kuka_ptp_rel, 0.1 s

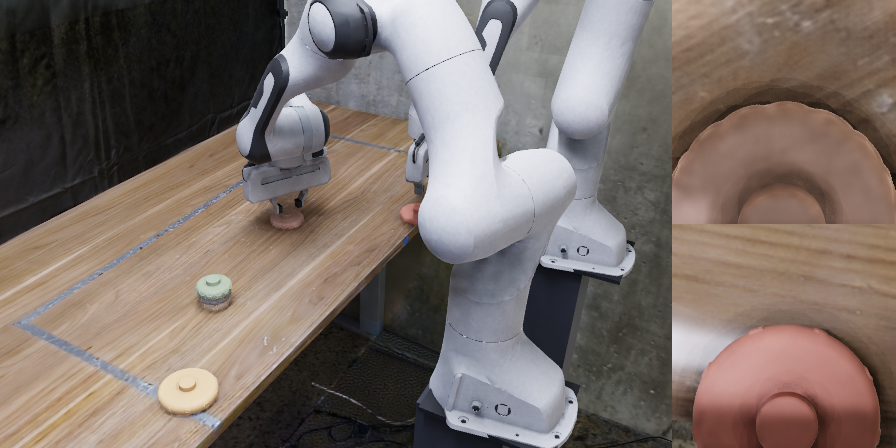R joints 8 -9 0 -174 0 166 45, 296 -211 99, 0 0 -100, 13 -99 0, 76. L joints -20 37 -8 -111 9 147 40, 546 -38 50, -1 1 -100, -47 -88 0, 39. Camera -216 1042 757, 44 -75 -50, -86 -51 0

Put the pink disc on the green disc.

R: GRIP(77.7)
L: PTP_REL {A1 -0.04, A2 0.29, A3 0.06, A4 0.06, A5 0.05, A6 0.25, A7 -0.03}
L: GRIP(40.4)
